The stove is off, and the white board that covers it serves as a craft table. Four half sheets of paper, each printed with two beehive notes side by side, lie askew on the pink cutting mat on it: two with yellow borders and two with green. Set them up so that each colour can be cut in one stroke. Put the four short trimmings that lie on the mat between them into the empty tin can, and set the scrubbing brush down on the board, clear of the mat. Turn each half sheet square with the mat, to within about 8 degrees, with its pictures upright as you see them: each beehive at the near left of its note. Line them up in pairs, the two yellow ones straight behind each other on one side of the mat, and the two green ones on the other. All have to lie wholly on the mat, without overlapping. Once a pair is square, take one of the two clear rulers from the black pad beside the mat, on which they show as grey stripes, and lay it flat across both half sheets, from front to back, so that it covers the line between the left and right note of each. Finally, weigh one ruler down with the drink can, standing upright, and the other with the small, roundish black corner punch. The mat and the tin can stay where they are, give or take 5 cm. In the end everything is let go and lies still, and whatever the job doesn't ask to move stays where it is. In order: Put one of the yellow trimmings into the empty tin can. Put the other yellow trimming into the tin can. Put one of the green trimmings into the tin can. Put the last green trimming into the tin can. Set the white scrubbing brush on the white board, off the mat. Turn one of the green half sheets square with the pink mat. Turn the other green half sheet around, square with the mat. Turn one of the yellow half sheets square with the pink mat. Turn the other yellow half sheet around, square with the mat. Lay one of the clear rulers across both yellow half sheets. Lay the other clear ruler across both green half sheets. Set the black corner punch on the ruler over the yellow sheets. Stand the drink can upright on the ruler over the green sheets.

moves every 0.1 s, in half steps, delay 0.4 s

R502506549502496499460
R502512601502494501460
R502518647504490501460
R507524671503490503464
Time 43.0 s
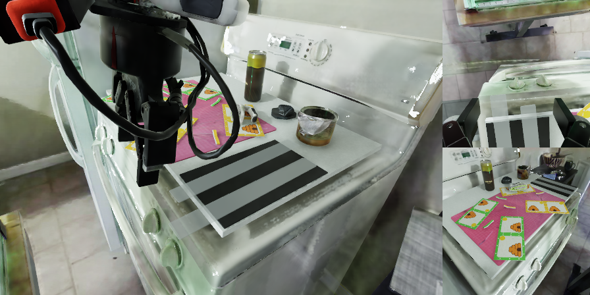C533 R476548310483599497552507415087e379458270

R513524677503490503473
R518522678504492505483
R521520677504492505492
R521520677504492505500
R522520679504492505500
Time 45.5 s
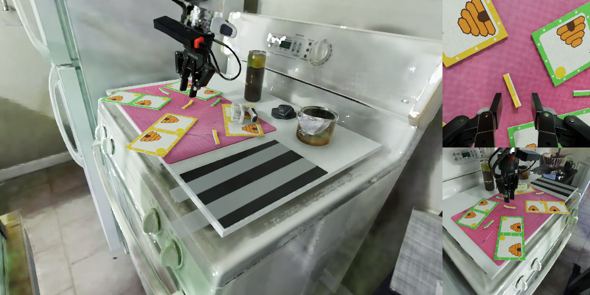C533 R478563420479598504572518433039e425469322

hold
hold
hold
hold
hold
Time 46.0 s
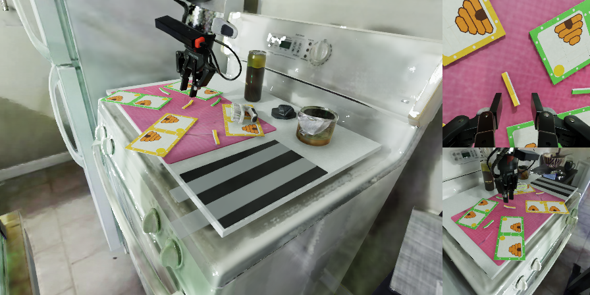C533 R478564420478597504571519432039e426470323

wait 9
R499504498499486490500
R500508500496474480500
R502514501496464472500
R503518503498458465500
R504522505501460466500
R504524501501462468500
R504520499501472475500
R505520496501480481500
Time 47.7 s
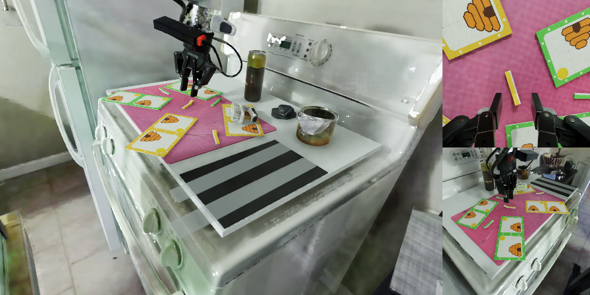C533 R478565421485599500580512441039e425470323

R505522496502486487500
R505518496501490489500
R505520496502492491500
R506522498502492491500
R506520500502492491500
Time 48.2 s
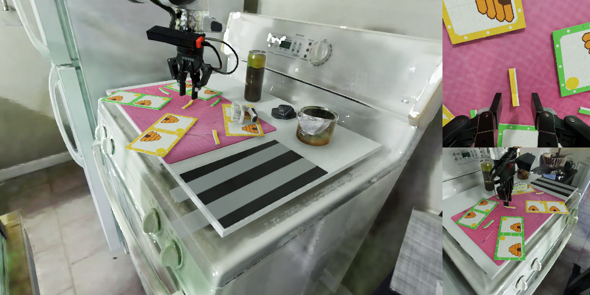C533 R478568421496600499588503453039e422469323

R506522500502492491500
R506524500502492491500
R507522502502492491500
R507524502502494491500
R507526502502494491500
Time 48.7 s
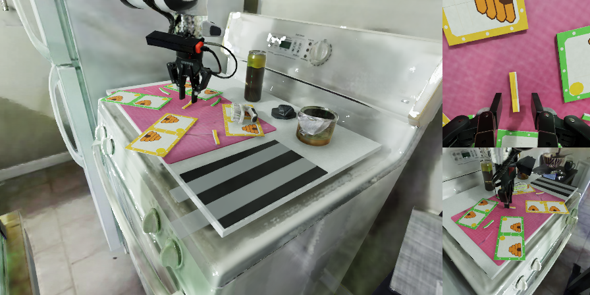C533 R478570421496600499589503454039e422469323

R507526504502494491500
R509528504500494492500
R510528505500494492500
R510528505500494492500
R510534505500494492500
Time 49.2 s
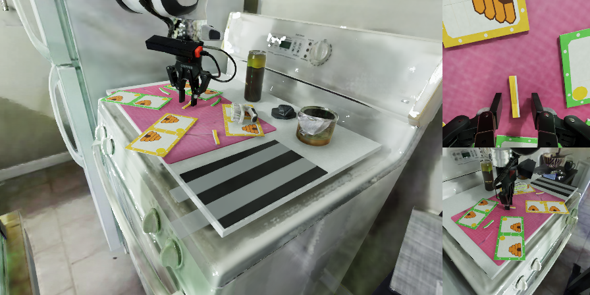C533 R478573420497600499589503454039e422469323

R510540505500494492500
R510542505500494492500
R500500500500500500500
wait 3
R500506500501500496500
R500510500500500494500
R500510500500500494460
R500510500500500494460
R500510500500500494463
R500512500500500494473
R498512501500498494482
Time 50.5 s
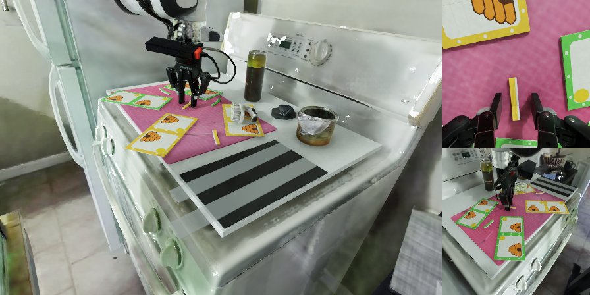C533 R478573420497600499589502454036e422469323

R498512501500498494491
R498512501501498496492
R498512501501500498492
R498512501499500498492
R498512501
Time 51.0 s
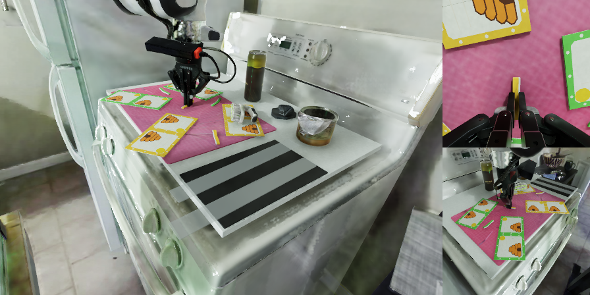C533 R478573420499600500589501454007e422468323

R498512501
R498512501
R511472495
R522432490501500498492
R564408469503500495492
R602390450502500493492
R636402430502498493492
R653420423502496491492
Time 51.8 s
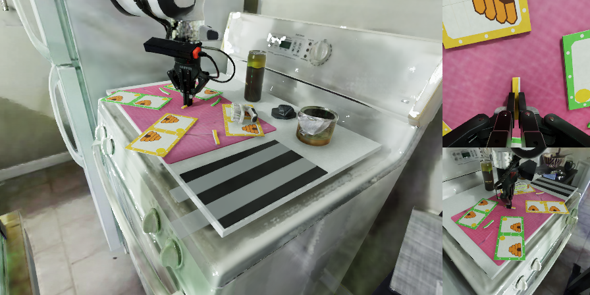C533 R478572420500600500589500454007e421467321

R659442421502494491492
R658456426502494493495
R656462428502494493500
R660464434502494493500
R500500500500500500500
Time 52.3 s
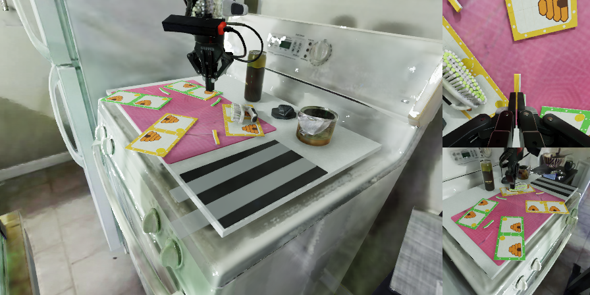C533 R500556409506600504587497451000e422465316

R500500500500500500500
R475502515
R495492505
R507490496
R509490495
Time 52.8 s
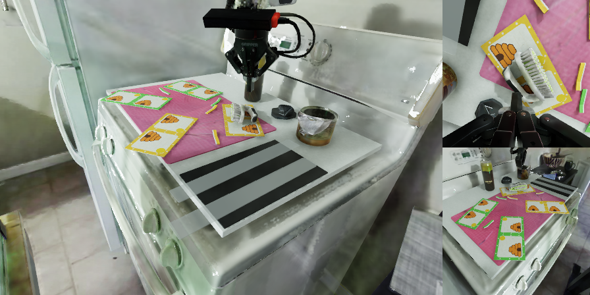C533 R517553398510599505587494451000e426466314

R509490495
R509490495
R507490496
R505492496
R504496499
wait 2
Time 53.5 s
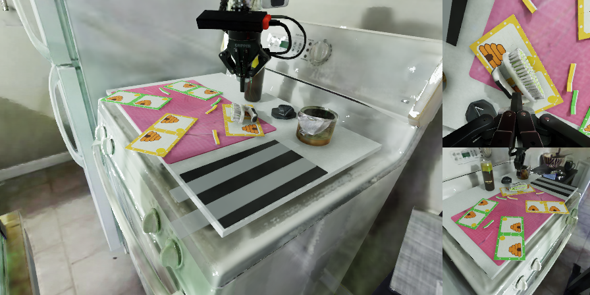C533 R516552399510599505587494451000e426466314

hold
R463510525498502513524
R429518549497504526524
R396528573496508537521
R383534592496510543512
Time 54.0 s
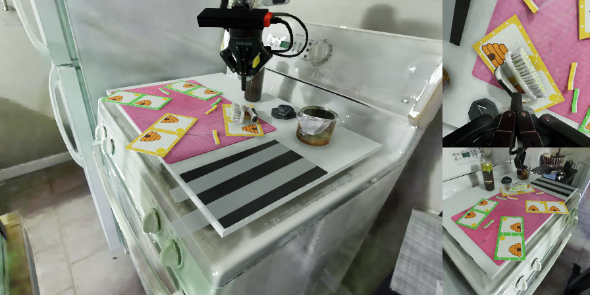C533 R517552399510599505587494451000e426466314

R403558584496510537500
R426578569496510530500
R459566545496508522500
R479540529498506515500
R491514521498506509500
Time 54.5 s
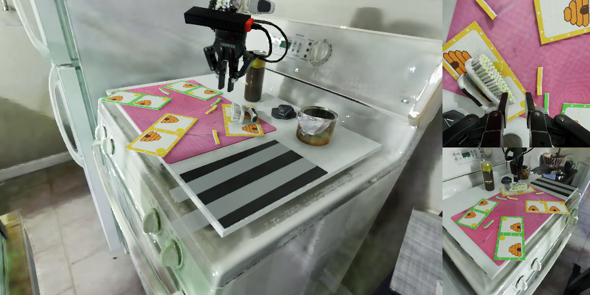C533 R501556408494600504586507449023e427468317

R493496519500504506500
R492492517500504506500
R490494515500504506500
R491500513500504506500
R495504510
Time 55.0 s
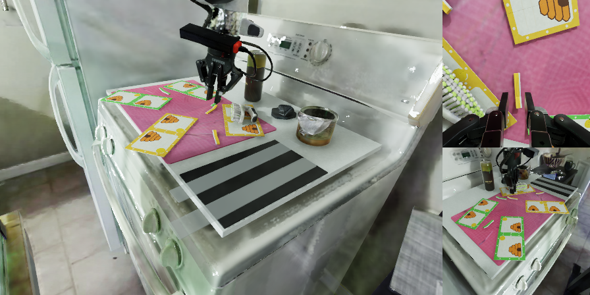C533 R497565411488599502584512447023e429471322

R496506507
R499504504
hold
hold
R499496498
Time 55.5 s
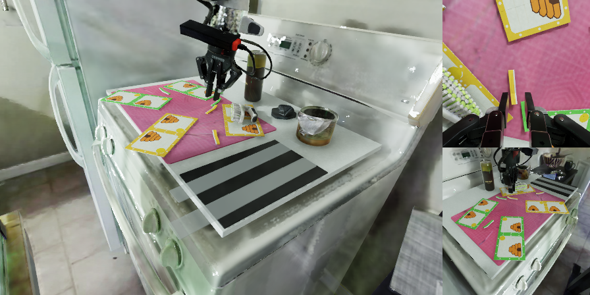C533 R496564413485599503583514446023e430472323

R499498496
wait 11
R499522496497498482500
R499548496494498464500
R501554496494498464500
R495552497495498474500
R501534496498498484500
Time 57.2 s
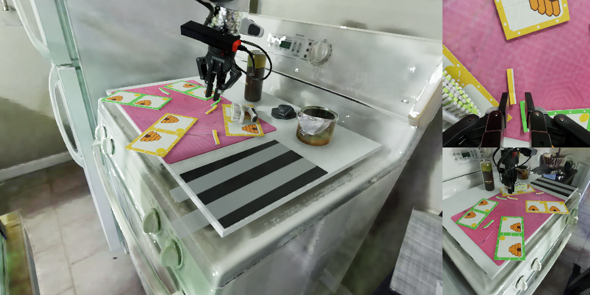C533 R495565414485599503583514446023e430472323

R513522494499498488500
R517514493499498490500
R515516494498498492500
R515514494498498492476
R515514496498498492476
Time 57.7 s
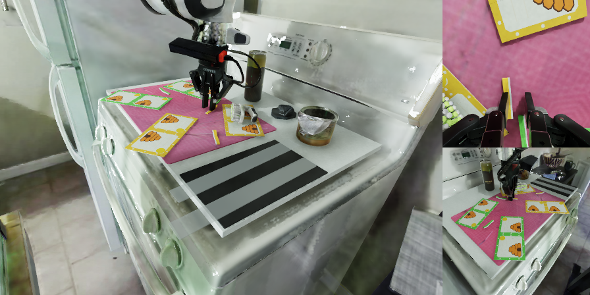C533 R494572414497600501584503446023e427471323

R513514496498498492479
R508514500498498492488
R504514501498498494500
R504512501
R504512501
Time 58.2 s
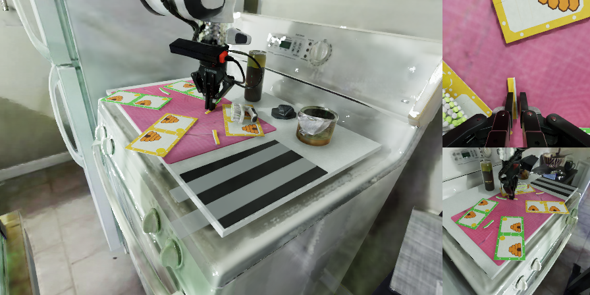C533 R495572413498600501584502445002e427470323

R504512501
R504512501
R504512501
R502506499
R502498499
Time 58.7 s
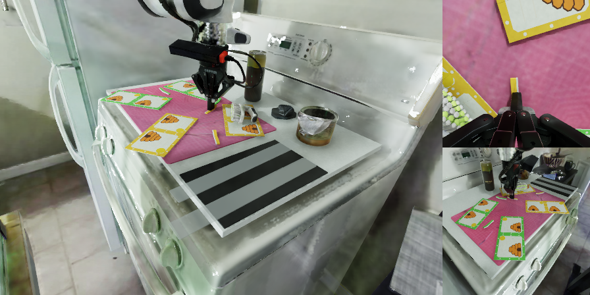C533 R495572413499600500584501446000e426470322

R504480501499500498526
R505462503499500498526
R505462503499500498523
R505464503498500499514
R504472501498500499506
R504480501
R505484503
R504486501
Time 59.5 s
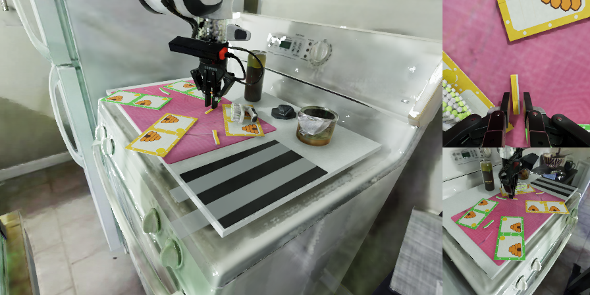C533 R495569413500600501584501446025e426469322

R504486501
R504486501
R505488503
R505490503
R505496503
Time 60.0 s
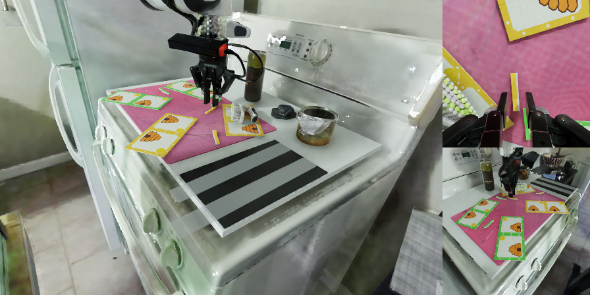C533 R495569413500600501584500446025e425469321

R503500503
R502504501
R502506501
R501506502
R501506502
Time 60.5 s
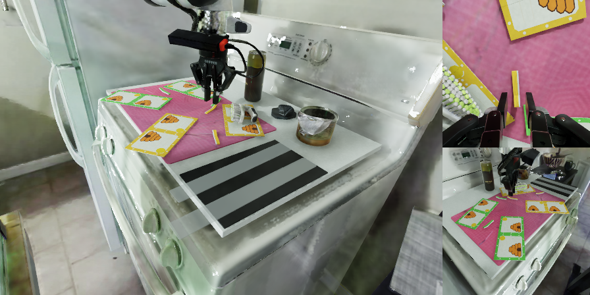C533 R496566413501600500584500446025e425469321

R501504504
R501504504
hold
hold
hold
hold
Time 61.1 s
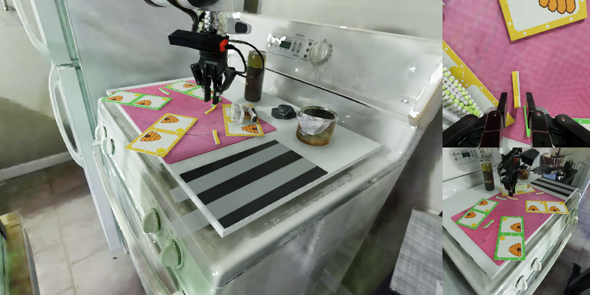C533 R495567413500600500584500446025e425469322

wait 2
R501512502
R501526502
R501536502
R503542503
R501536504
R501528502
R500518500
R499512498
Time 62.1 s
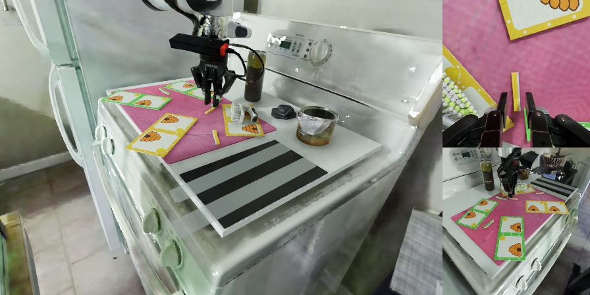C533 R496571413500600499584500446025e426470323

R499512498
R499512498
R499512498502500499474
R499512498502500499474
R498512499502500499477
R498512499502500499486
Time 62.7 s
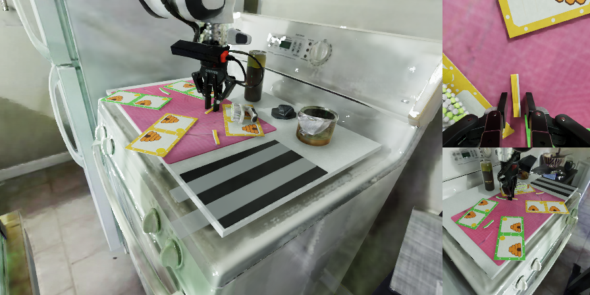C533 R496573414500600499584500446025e427471324

R498512499502500499492
R498512499502500499492
R498512499502500499492
R498512499
R498512499
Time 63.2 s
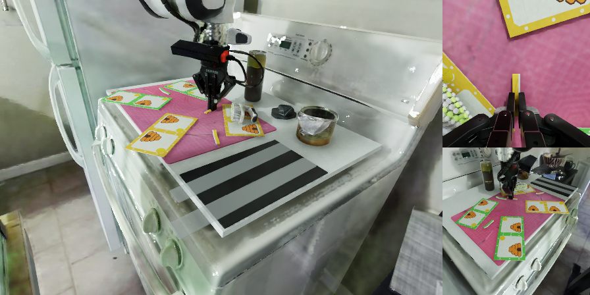C533 R496573414500600499584500446007e427471323

R498512499
R499472496
R501430496
R530394481503500497492
R558364463503500495492
R595378438504500493492
R623404421504498493492
R639436412506496492492
R645456411504494493492
R645462417506494492492
R648464429508494491492
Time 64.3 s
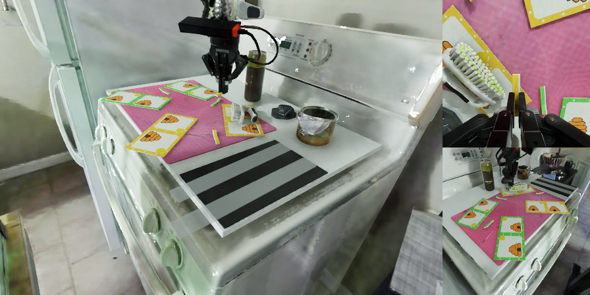C533 R508555409506600503583497444007e427469320

R652470436509494489492
R655474439510494491492
R640484450510494491492
R624492460510494493492
R593508477511494495492
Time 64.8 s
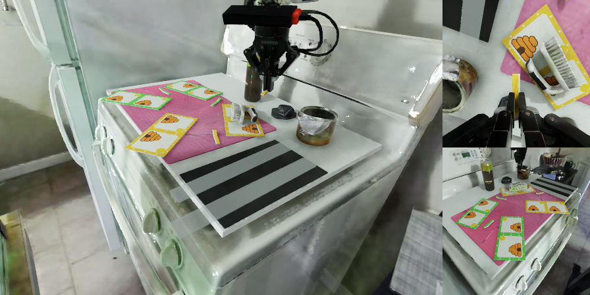C533 R536549391513599504582492443007e434471316

R570520490510494497492
R544538500510494499492
R525550507508494500492
R515560508509496502492
R506566507507496502492
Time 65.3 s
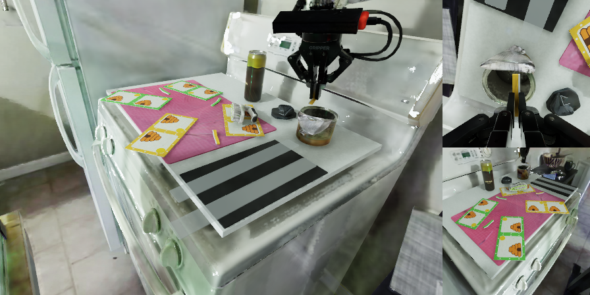C533 R557550381519598506581488443007e442476316

R499556502507496502492
R493544498507496502492
R491522498507496502492
R491504498507496502492
R494492500507496502492
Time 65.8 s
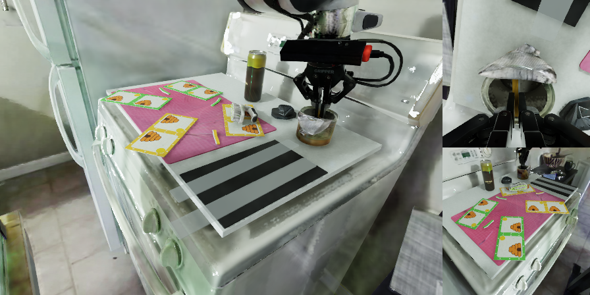C533 R560562381519598507582488443007e445480318

R494488502509496502492
R494488502509496502492
R495490497507496502492
R495492495
R493494496
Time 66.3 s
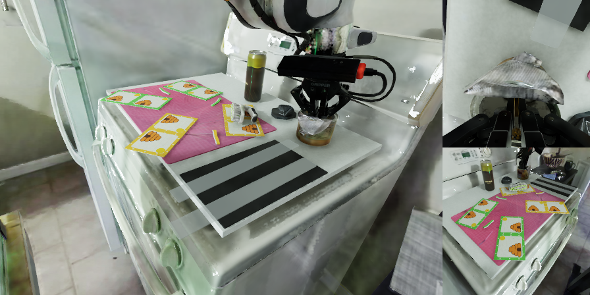C533 R560566381519598507582488444007e446481318

R494496500
R494498502
R497500503
hold
hold
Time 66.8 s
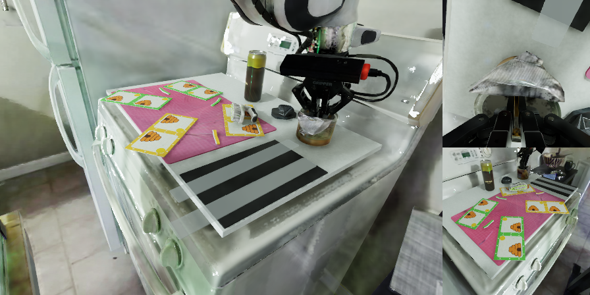C533 R560565381518598510583491445007e446480317

hold
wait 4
R502500501499500498514
R502500501499500498508
R502456501499500498508
R500414500
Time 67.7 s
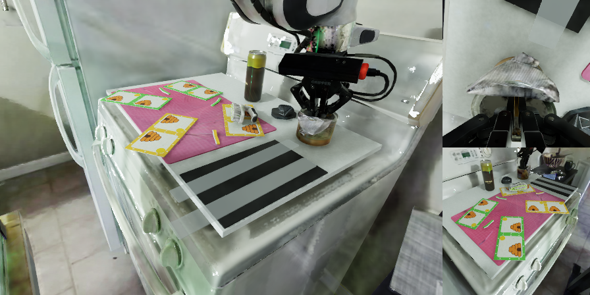C533 R559565381518598511583491445007e445479316

R465392495497488503508
R426388490492476509508
R375426484489458512506
R338466478485444515500
R312508468484436515500
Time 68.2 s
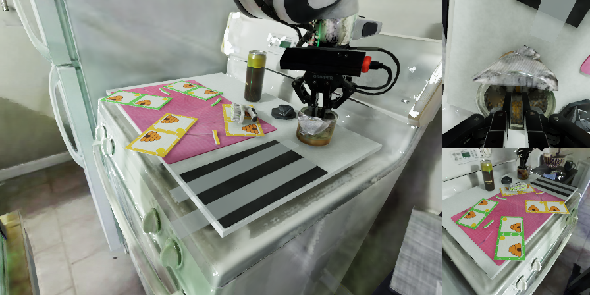C533 R559558382519597512583490446017e443477315

R300532462481434514500
R296544456480434512500
R298546454480434510500
R315550455479438506500
R332554457482442501500
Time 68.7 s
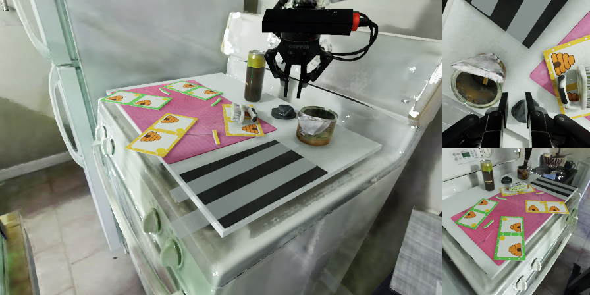C533 R535550382508599511597495476023e431467309

R390538465487460498500
R440522471493476496500
R481506476495490495500
R501498481496496495500
R506498486496498495500
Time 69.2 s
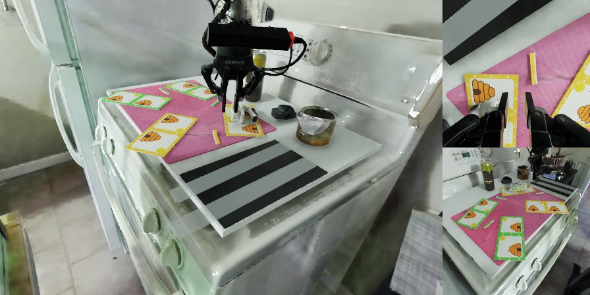C533 R502560378498600502599501514023e418459303

R509498487
R507498490
R504498493
hold
hold
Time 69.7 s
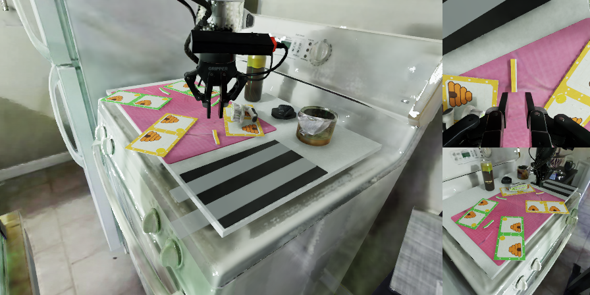C533 R499561376500600501598500518023e414458301

hold
hold
hold
hold
hold
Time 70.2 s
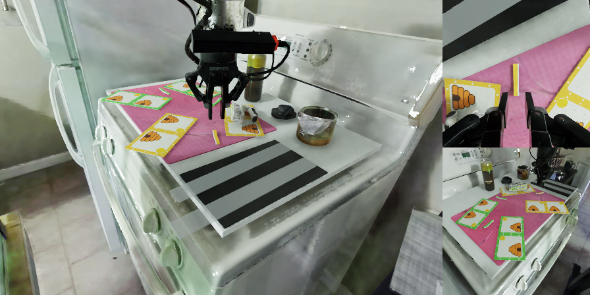C533 R500560375501600500598499519023e413458300

R501520502
R501540504
R501558504
R502570506
R504566507
R504558507
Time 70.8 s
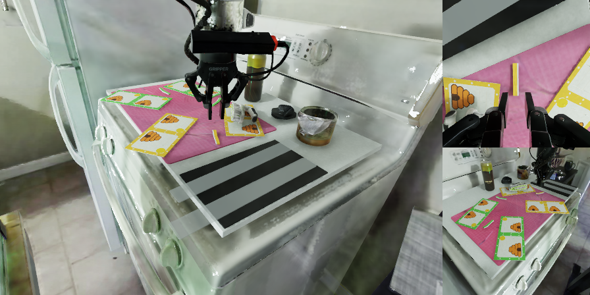C533 R499562375501600500598499519023e414458301

R506542507
R506530507
R506520507
R506514507
R506512507
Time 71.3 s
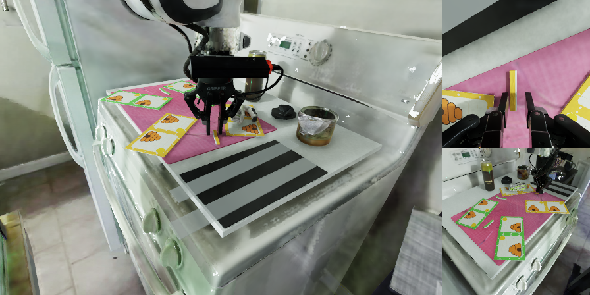C533 R499572375501600500598499519023e416459302

R506512507
R506512507501500502476
R506512507501500502476
R505512505501500502479
R505512505499502502488
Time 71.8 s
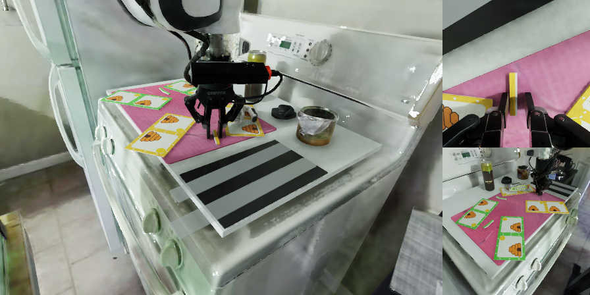C533 R499573375501600500598499519024e417459303

R507512504499502502492
R507512504499502502492
R507512504499502502492
R507512504
R507512504
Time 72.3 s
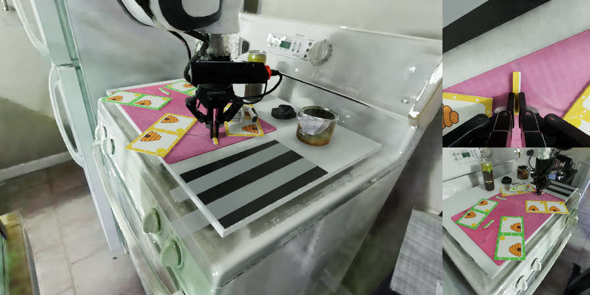C533 R499573375501600500598499519007e417459303

R507512504
R514470504
R518428505501504502492
R561406510504516499492
R597392512508526498492
R629398513510534497492
R646414516510538497492
R654428523512540499492
R656436530512542499492
R659444534512542499492
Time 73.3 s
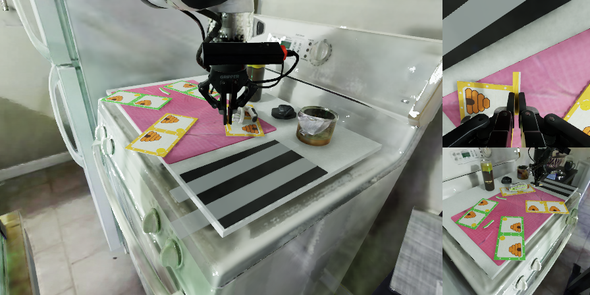C533 R511560376506600504599494510007e419460304

R662448535514544498492
R647464535512540499492
R632478533512536499492
R599496528511526501492
R574510525509520504492
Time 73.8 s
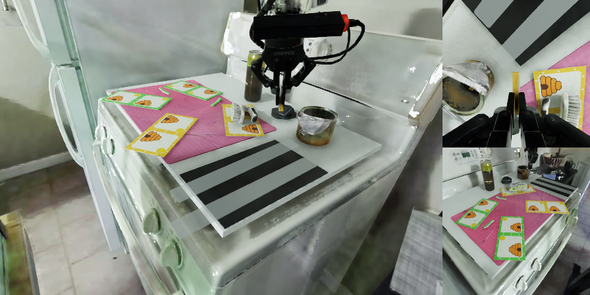C533 R541550379515599508598486483007e431467309

R542526517508512506492
R520538513506508507492
R509546510505504505492
R505550509507504504492
R498542507507502504492
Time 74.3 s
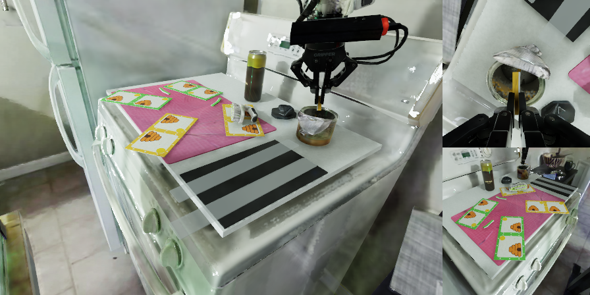C533 R559553382520598508593484467007e443477316

R490532503507502504492
R490512501507502504492
R490494501507502504492
R490484501507502504492
R490484501507502504492
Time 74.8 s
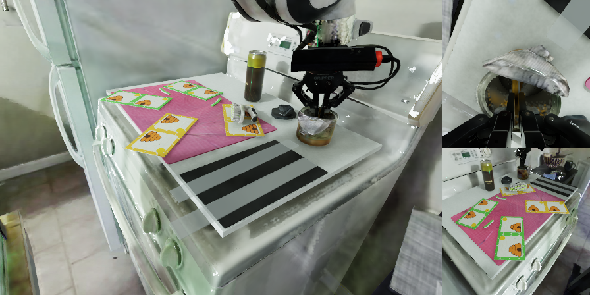C533 R561565383519598507593484466007e447481318

R490484501507502504492
R490484501507502504492
R489484499507502502492
R491484498
R491488498
R491492498
